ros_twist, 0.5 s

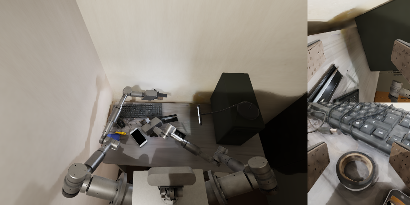R 506 138 40, 69 50 -53, 59 -81 0, 69. L 638 -19 177, 8 -94 -34, -34 -34 88, 77. Camera -84 43 1230, 54 1 -84, -2 -100 -3

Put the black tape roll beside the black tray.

right_twist: {linear: {x: 0.004, y: -0.004, z: -0.010}, angular: {x: 0.00, y: 0.00, z: 0.00}}
right_gripper: {position: 0.070}
left_twist: {linear: {x: 0.000, y: 0.000, z: 0.000}, angular: {x: 0.00, y: 0.00, z: 0.00}}
left_gripper: {position: 0.078}
